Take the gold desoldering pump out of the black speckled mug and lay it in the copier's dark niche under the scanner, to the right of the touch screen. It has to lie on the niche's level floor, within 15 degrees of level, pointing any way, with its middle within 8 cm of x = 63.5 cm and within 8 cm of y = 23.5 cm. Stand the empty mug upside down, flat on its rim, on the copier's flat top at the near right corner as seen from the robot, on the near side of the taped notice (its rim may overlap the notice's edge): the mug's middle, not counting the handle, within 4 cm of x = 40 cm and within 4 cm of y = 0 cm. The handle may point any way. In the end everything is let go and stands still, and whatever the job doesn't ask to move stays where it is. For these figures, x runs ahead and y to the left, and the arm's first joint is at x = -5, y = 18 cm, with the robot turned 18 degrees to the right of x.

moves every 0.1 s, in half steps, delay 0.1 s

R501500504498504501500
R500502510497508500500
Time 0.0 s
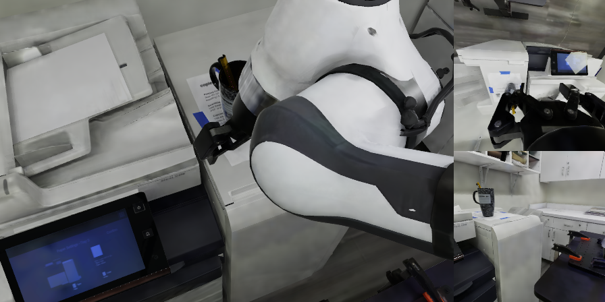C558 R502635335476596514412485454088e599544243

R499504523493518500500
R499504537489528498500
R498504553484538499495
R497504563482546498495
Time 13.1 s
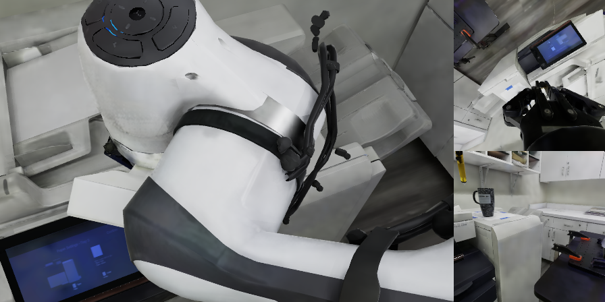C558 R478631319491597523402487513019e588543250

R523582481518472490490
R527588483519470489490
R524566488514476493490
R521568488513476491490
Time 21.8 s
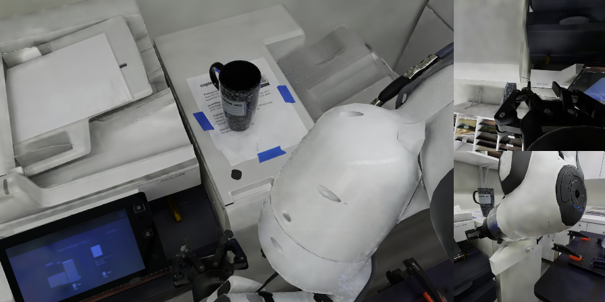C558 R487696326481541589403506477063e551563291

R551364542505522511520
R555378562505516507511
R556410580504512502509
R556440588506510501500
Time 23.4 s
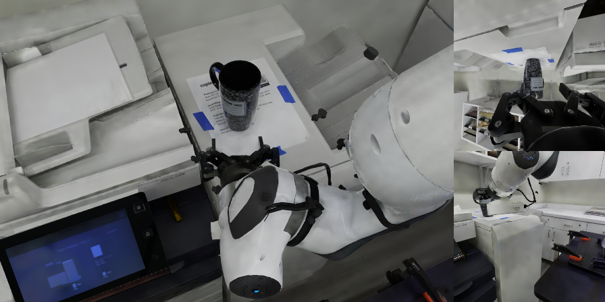C558 R504673369495537593400501494088e571551285

R505502543
R506500537
R506500533500502503500
R505500528e508506519
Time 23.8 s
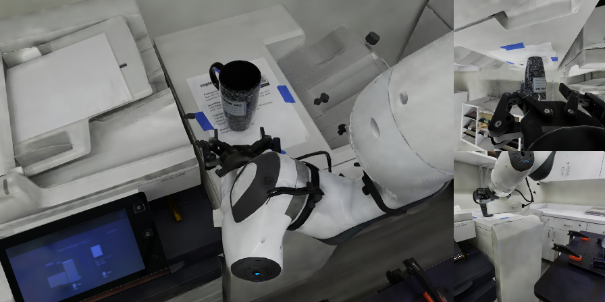C558 R505673374495538593400501495088e571552288

R504500524e510506518
R504500524
R503500522
R500498514
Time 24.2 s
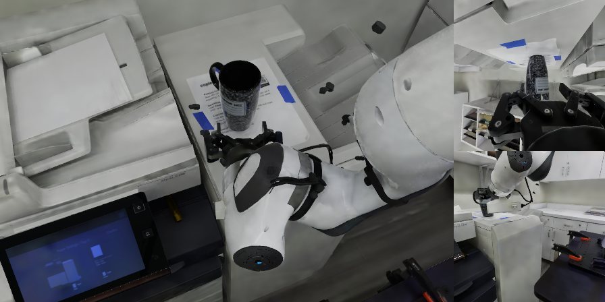C558 R506674377496538593400500495088e572552290

R499498508
R495498503
R496498501
R496498501
R497498502
R498498501
hold
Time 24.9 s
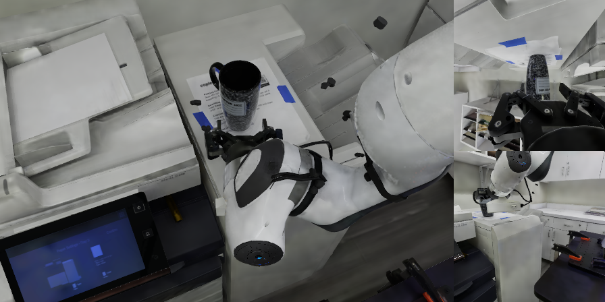C558 R506674379496538593400500495088e573553291

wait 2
R498512526
R498526550
R498540574
R498552589
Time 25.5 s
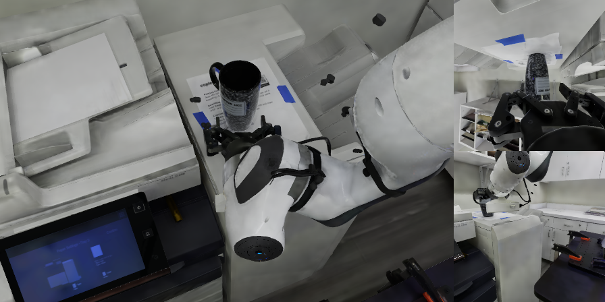C558 R506674382495537593400500494088e573554293

R498546570
R496542561
R493536553
R494528548
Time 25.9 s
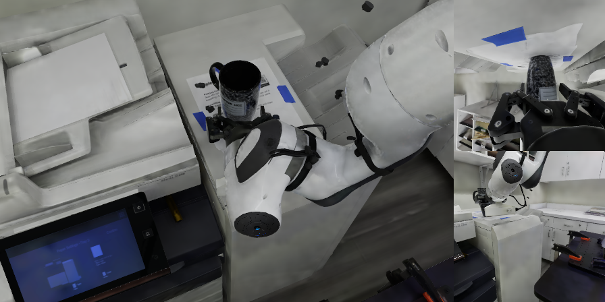C558 R506680394495537593400499495088e572560303

R495526542
R497520531
R498516521e506520525
R498510511e505514518
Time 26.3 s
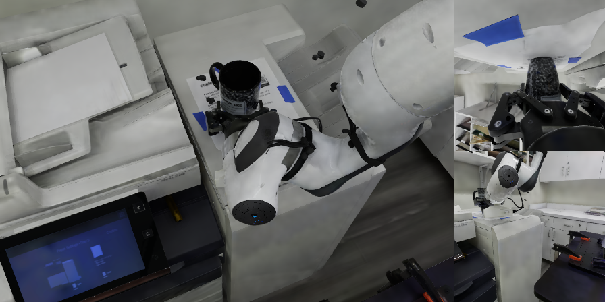C558 R506683399495537593400499495088e572564307

R499506506
R498504501500500497460
R496502498500500497460
R496500498500500497460
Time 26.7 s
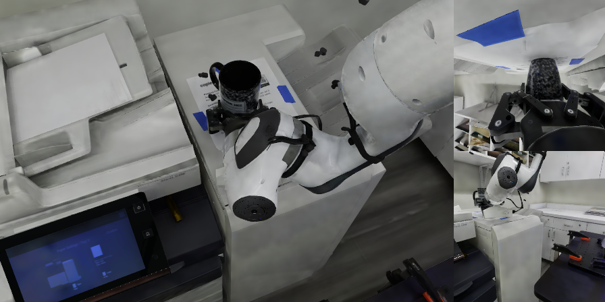C558 R506684400495538592400499495084e573565309

R499500498502502499460
R499500498500502500460
R499500498500502500460
R500500500
